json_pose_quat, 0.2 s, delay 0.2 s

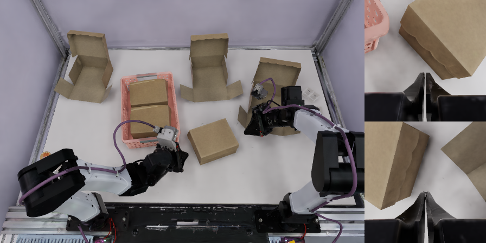R 302 -199 70, 31 70 -65, 61 -66 -42, 2. L 212 25 64, 74 -53 -41, -39 -84 37, 2. Camera -175 11 956, 50 2 -87, 1 -100 -2
{"right": {"position": [0.302, -0.199, 0.070], "rotation": [0.322, -0.872, -0.253, -0.269], "gripper": 0.002}, "left": {"position": [0.212, 0.025, 0.064], "rotation": [0.268, 0.836, -0.081, 0.471], "gripper": 0.002}}

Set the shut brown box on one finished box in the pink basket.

{"right": {"position": [0.309, -0.169, 0.030], "rotation": [0.407, -0.860, -0.196, -0.240]}, "left": {"position": [0.223, 0.026, 0.061], "rotation": [0.270, 0.858, 0.020, 0.436]}}
